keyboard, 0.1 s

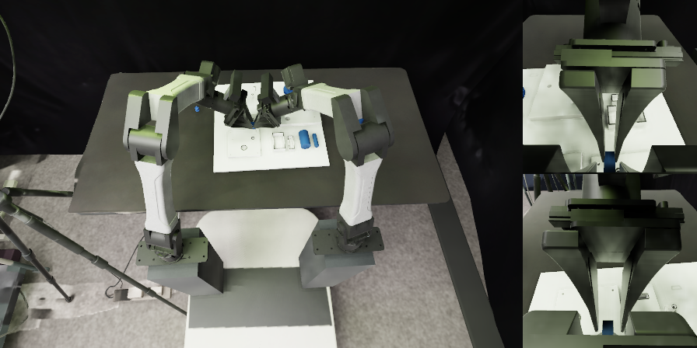R -20 758 576, -87 49 3, 3 0 100, 9. L -46 755 579, 87 49 -3, -3 -1 -100, 25. Camera 830, -1 89 46, 100 1 0

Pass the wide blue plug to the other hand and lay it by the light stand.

R> x9
